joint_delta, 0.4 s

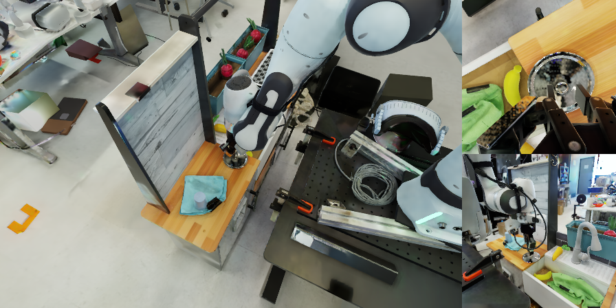R joints 0 54 -1 -111 1 166 24, 568 -4 42, -1 0 -100, 42 91 -1, 29. Camera 323 494 854, 27 -49 -83, -88 -48 0

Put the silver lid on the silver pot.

R498535501530500507499499
